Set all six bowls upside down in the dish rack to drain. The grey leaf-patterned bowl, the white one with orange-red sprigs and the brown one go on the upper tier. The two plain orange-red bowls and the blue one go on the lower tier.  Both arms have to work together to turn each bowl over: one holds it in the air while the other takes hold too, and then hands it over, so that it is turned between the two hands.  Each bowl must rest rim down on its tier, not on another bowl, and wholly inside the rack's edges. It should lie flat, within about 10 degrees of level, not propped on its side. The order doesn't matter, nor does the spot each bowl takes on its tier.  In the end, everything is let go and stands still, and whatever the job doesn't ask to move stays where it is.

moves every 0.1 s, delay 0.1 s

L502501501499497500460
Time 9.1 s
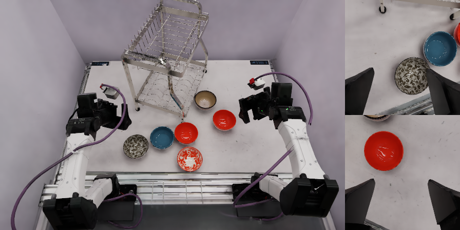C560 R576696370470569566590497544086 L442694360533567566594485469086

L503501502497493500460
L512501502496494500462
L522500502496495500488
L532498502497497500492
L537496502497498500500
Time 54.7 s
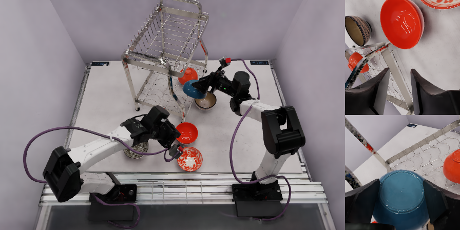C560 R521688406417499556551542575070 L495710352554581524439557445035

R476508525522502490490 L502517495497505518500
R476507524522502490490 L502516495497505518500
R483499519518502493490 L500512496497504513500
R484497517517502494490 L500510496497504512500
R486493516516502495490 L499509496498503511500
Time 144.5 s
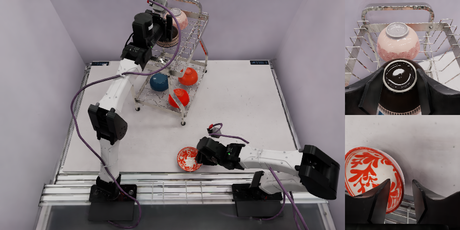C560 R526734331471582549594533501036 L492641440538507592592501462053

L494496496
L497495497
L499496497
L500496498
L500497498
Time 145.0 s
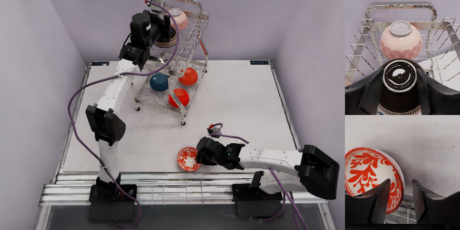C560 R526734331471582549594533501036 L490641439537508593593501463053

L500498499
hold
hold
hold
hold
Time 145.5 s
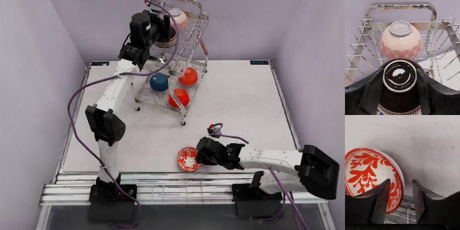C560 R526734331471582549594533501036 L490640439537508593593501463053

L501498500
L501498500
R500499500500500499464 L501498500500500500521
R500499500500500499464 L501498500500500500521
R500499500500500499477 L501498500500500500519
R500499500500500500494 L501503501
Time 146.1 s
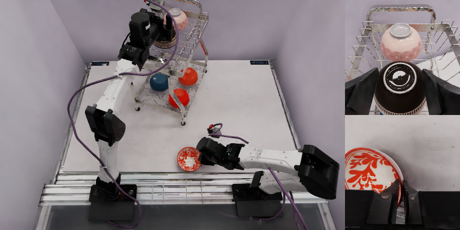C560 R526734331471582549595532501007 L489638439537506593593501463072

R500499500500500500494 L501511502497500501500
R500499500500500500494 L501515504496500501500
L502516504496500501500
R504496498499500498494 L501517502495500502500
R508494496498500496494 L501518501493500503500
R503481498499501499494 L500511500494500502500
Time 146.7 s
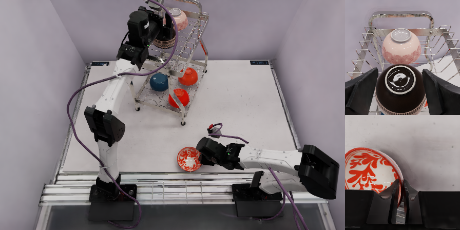C560 R526734331472582549595532501007 L489636438537504593593501463072

R496469501500501503494 L500502500496500502500
R487457506503501511494 L500496501499500501500
R479449511506502517494 L501498502499500500500
R476448512506502520494 L501504504498500501500
R477448513506503522494 L502505502497500499500
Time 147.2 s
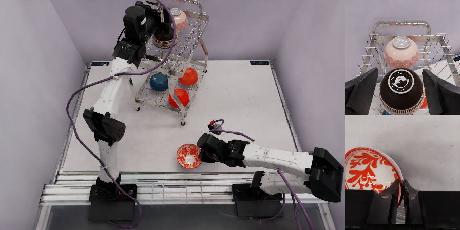C560 R525724332470581551594535501007 L488628435537501593593501463072

R477447514506503525494 L503503500496500497500
R479447515506504527494 L504505496494501495500
R478445516507504529494 L505504491492501493500
R476443517508504531494 L507505486490502491500
R476442517509503531494 L508503479489503489500
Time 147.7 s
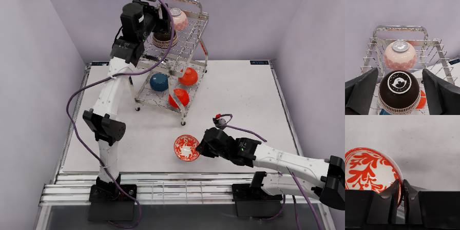C560 R522712335458571557586552499007 L488624434537500593593496463073

R477442517509503532494 L510497471489504487500
R479442517509503532494 L511491464490505486500
R482444516509503531494 L512493462489505486500
R484446514509502531494 L514500464487506486500
R486449513509502530494 L515508467486506486500
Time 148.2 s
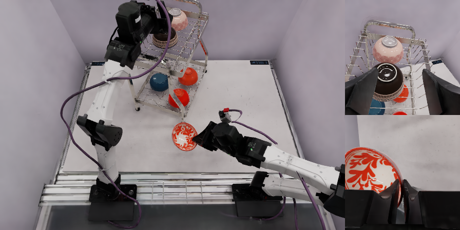C560 R518698340445554564570572499007 L489618423539500592590478462073

R488450512509501530494 L517514469484506487500
R489449511510501529494 L517516469484507487500
R490447511510501530494 L517511468485507487500
R492445510511501530494 L516511466484507487500
R494444510511501530494 L516509466485507487500
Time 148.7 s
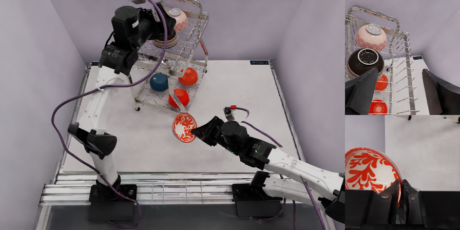C560 R516688344439537570552585501007 L492616412543504590583459462073

R496443508511501530494 L517511465484507487500
R497442507512500530494 L517514466484507487500
R499441506512500530494 L517515467483507487500
R501441505512500530494 L517516468483507487500
R503440504513500530494 L517515468483508487500
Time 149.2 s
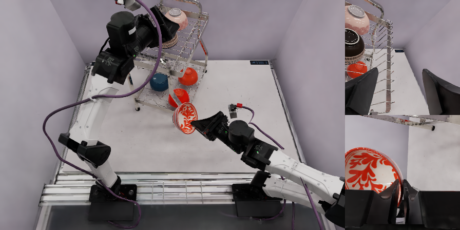C560 R516679348437521574535594504007 L495614400548505587573443463073

R504439503513499530494 L517516468483508487500
R506439502514499530494 L517517467483508487500
R508438501514499530494 L517517467483508487500
R510439499514499530494 L517518467483508487500
R512440498514498530494 L517517468483507487500
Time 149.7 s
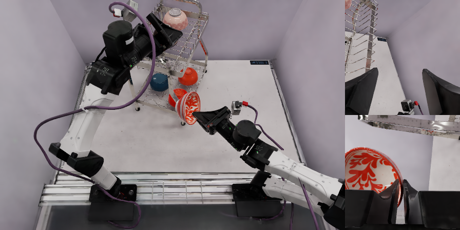C560 R517667351438499578511599509007 L499613386555508583558425468073

R514441497514498530494 L517518469482507487500
R515442496514498529494 L517517470482508487500
R515446495514498527494 L516519470482507488500
R516450495513498525494 L516522470482508489500
R517456496512499523494 L517523470482508490500
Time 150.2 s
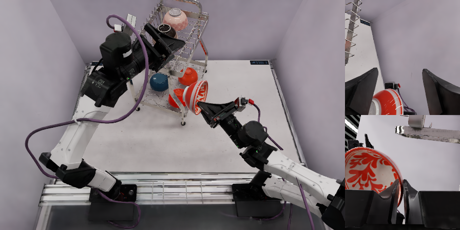C560 R520655353442480579488598517007 L501614375561509578544413477073

R517460496512499522494 L516523472483508491500
R514465493511498518494 L514520481487506494500
R515467493511499518494 L514521483487506495500
R516468492511499517494 L513520485488505496500
R516469493510499516494 L513521485488505496500
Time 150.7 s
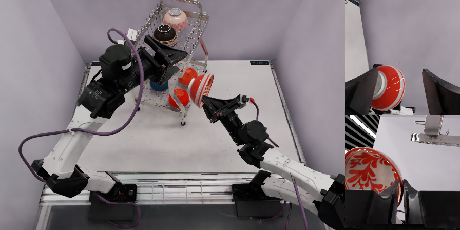C560 R522649356447469579474594520007 L504616365567512573531406487073

R516470492510499515494 L512520487489505497500
R515473492510499513494 L511519490491504498500
R513475492509499512494 L511518491492504498500
R513477493509500511494 L511520491492505499500
R513479493508500510494 L511518492493504499500
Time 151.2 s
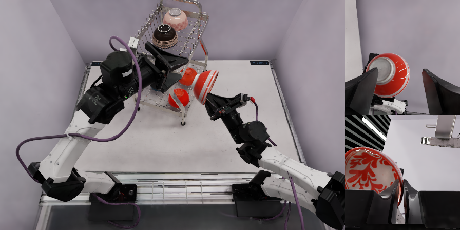C560 R524645357451462578465591523007 L505619359570514570525403495073

R513479493508500510494 L511516492493504499500
R513480493508499509494 L511515494494504500500
R511481492508499508494 L510515497495503500500
R510482491508499507494 L509516500496503501500
R509482490508499507494 L509516501497503502500
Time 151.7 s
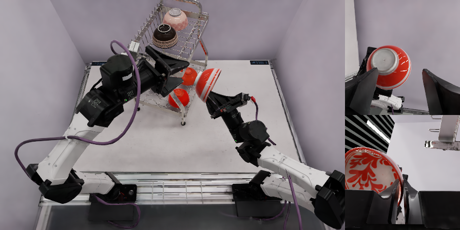C560 R525644358454460579463590524007 L506619356572515568522402498073

R509483490508499507494 L509514501497503502500
R508484490507499506494 L509513501497503502500
R507487492506499505494 L508512501498503502500
R504490493505499503494 L507511501498502502500
R503492494504499502494 L506509502
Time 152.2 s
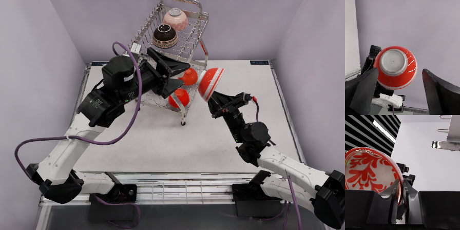C560 R527641357456455578459587527007 L507621356572516567522403499073

R501495495502499501494 L504505502
R500498497 L502502502
R499501499
R498503501
R497504502
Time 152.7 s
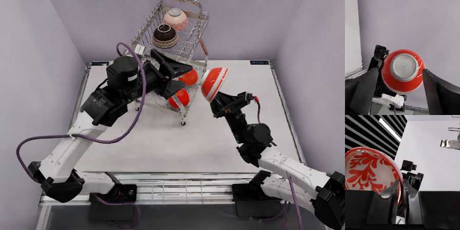C560 R528638355457451575456585530007 L508623356573518566524403500073

R497504502
R498504502
R498504502
R498504502
R498504502
R498503502
R498503502
R498503501
R499502501
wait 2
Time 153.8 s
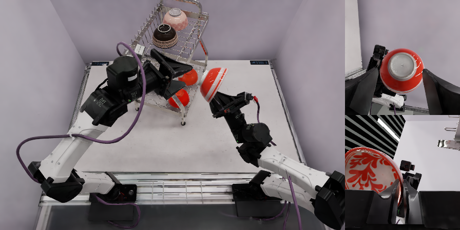C560 R528639356456452576457585529007 L508623356573518566524403500073

hold
hold
hold
L505499502500501500512
L511500504501502501512
L518501505501503502509
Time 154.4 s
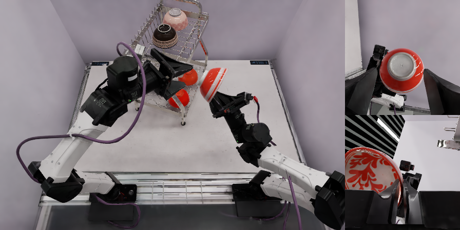C560 R528639356456452576457585529007 L509624357573519566524403501080

L521500504501504502500
L519496501502504501500
L514494500503503500500
L510492498503502500500
L509492498503501499500
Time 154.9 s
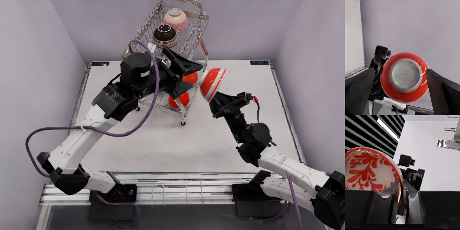C560 R528639356456452576457585529007 L516627359575522563527404501084

L509492498
L509494498
L509495499
L507495500
L504494500
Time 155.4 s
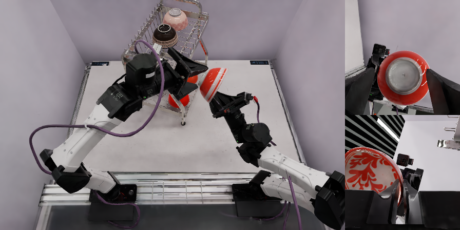C560 R528639356456452576457585529007 L519627358576522561528404500084

L501493501
L500493500
L500493500
L500494500
L500494500
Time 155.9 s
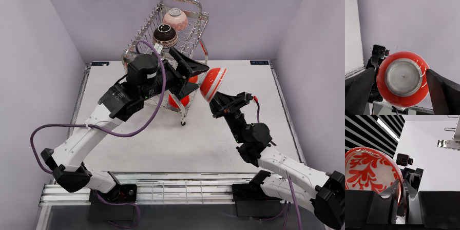C560 R528639356456452576457585529007 L520627358576521562527404499084

L501495500
L501497500
hold
hold
hold
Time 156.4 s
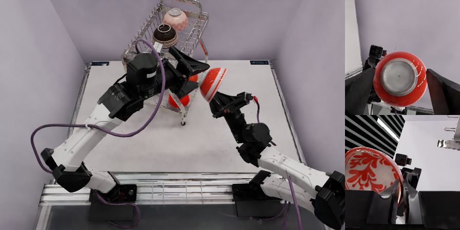C560 R528639356456452576457585529007 L520625358576519562526404498084

hold
L500500500500500501460
L500501500500500501460
L500501500500500501461
L499500499500500500485
L499500499500500500485
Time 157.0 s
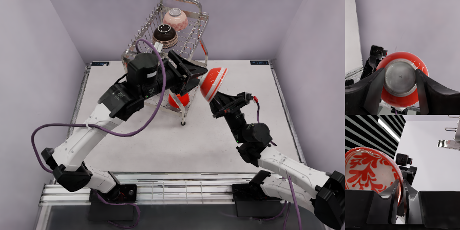C560 R528639356456452576456585529007 L520625358576520562527404498051

L499500499500500500485
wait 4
R499500500500500499530
R499500500500500499530
R500500500500500500526
L500497500
L500495500
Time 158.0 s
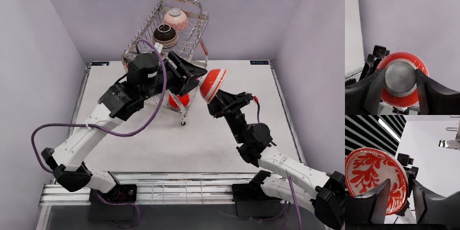C560 R528639355456451576456585529036 L520627358575522562529404499051

R499502501 L500495499
R499502501 L500496500
R500505498500498499500 L499495499500501498490
R501508496499496498500 L499495498500502499490
R506513493498495498500 L496494498501503500490
R513519491497496499500 L492493498502503501490
R520522494497500499500 L486489509508501506490
R523522497498504499500 L478484521514497510490
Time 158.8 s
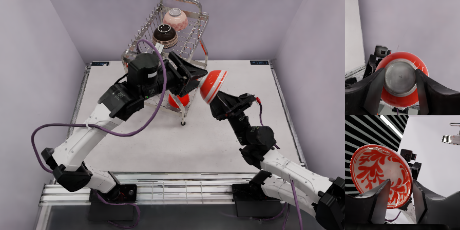C560 R531639352454449573455584530036 L520627357576522561529404498051

R517516502498504499500 L475478532520494513490
R509511504497503499500 L477480537522494516490
R501508506497502499500 L481486538522494518490
R497509508496501499500 L482489539522494519490
R496508508496501499500 L481490539522493520490
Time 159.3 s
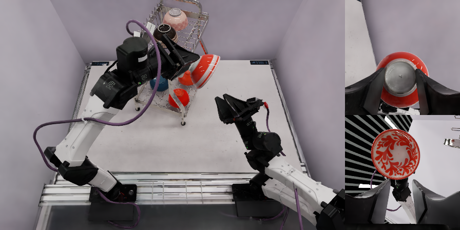C560 R537640350458447573454582534036 L513618368570516569542412478051

R495506509496502499500 L480488538523493520490
R495503508497502500500 L479486539523493520490
R495499508498502500500 L478486539523493520490
R496496508 L478488540522493521490
R497492508500503501500 L478490539521492521490
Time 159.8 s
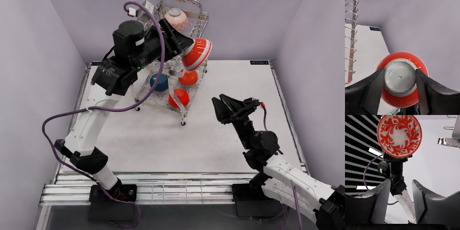C560 R534643352456450575455584530036 L508612382563510577560431460051

R497489506501503502500 L478493538520492522490
R497489505501503502500 L477495538520492523490
R496489506501503502500 L476497537518493523490
R497489506501503501500 L475498536517493523490
R496488506501503501500 L474501532515493523490
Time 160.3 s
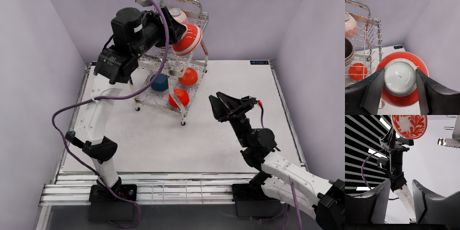C560 R532641353456450575455584530036 L502609395555505583577458452051

R496489505 L474505528513493523490
R497491504 L478505520509495518490
R498492505 L479506515507495517490
R499492505501503501500 L480506512505496515490
R499491504501503501500 L481508511504496515490
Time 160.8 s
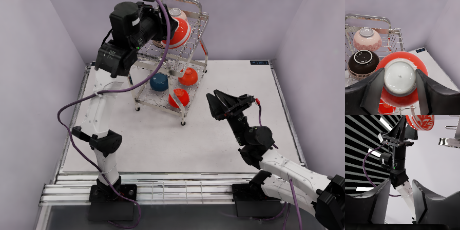C560 R530640354456450575455584530036 L496610403550505586586481452051

R499491503 L481508511503496513490
R500492503 L484508510502497510490
R501492504 L485508508501497509490
R500493504 L486507507501497509490
R500493504 L485508506500497509490
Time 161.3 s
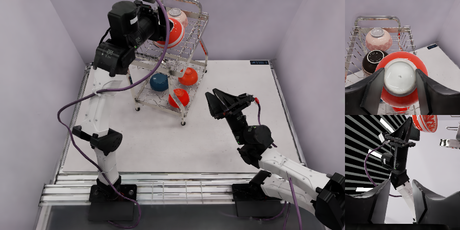C560 R529639355457450575455584530036 L492612405548508588588493453051

R499493504 L485508506500497509490
R500493503 L486506506500497507490
R501492502 L488505505500497506490
R502493502 L490503505500498504490
R502493502 L491502505500498503490
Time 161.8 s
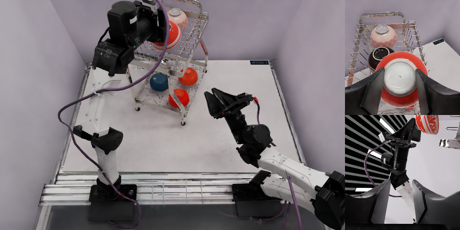C560 R528639355457450575455584530036 L490613405546511588589499454051

R502493502 L492502505
R501494502 L492502504
R501497502 L493503503
L496502502
L498501501
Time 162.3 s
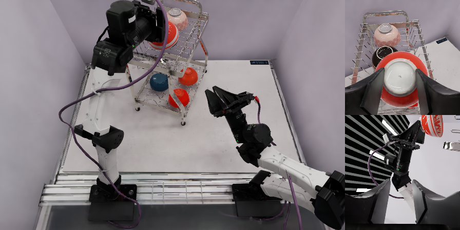C560 R529637355459449576455583532036 L488614406545512589589501455051

hold
hold
hold
hold
L500497499
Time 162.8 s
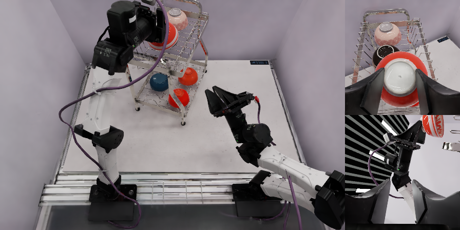C560 R529637356459449576455584532036 L488615407544514589589501455051

L499495498
L499495498
L499495498
L500498500
L501501501500500499490
L501515501495500501490
L500525501491500503490
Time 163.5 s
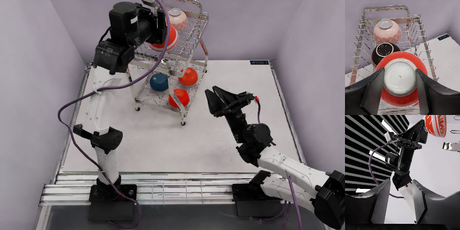C560 R529637356459449576455584532036 L488617407544516588589501455051

L500525501491500503490
L499530503489500504490
L499534507488500504490
L499539510487500505490
L501541512487499505490
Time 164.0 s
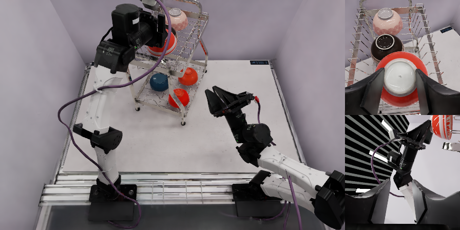C560 R529637356459449576455584532036 L487624408542524587590501456051

L503534508489500504490
L506529503490500503490
L507523500492500503490
L508522499492500503490
L509521499493501503490
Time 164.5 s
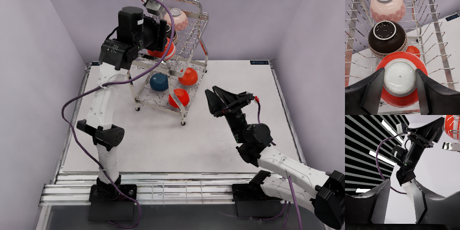C560 R529637356459449576455584532036 L487632410540534585590501457051

L507522500493500503490
L507522500493501502490
L507524500492501502490
L507524500492501503490
L507519499494501502490
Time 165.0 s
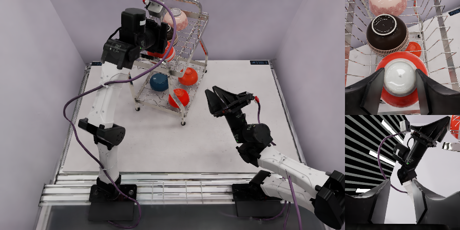C560 R529637356459449576455584532036 L486636411539538584591502458051

L507518500494501502490
L507516500495501501490
L507514500495501501490
L507514500495501501490
L507513500496501501490
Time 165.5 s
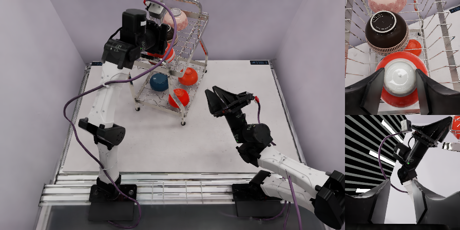C560 R529637355459449576455584532036 L486638411538540583591502458051

L507511499496501501490
L505507498
L505505498
L502502499
L500498499
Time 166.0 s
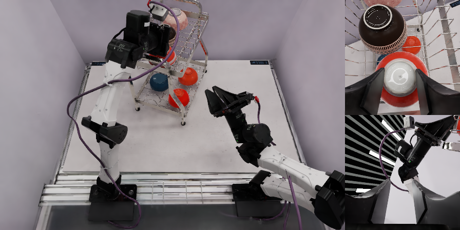C560 R529637355459449576455584532036 L488642411538544581590501457051

L499495499
L499494500
L499496500
L499496500
hold
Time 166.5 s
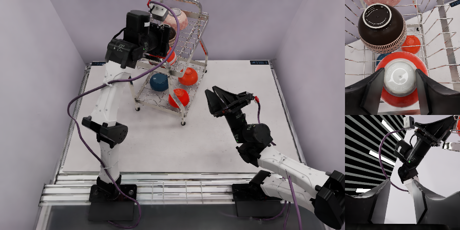C560 R529637355459449576455584532036 L488641411538544581590501457051

hold
hold
L500500501501500500521
L500500501501500500521
L500500500501500500519
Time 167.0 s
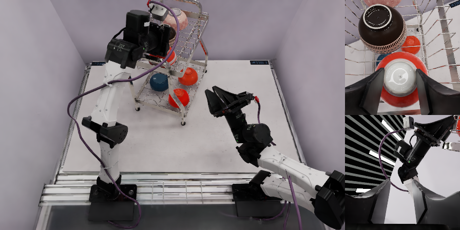C560 R529637355459449576455584532036 L488641411539543582590501457060

L498501498
L498502496
L498503497
L499504498
L500495501502500499500
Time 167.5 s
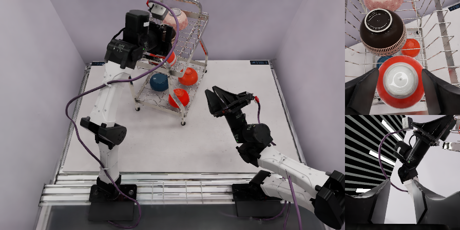C560 R529637355459449576455584532036 L488640411539541582590501457070

L502486504506500497500
L500473501510500495500
L497461497513500494500
L490457484512498495500
L483457474509496497500
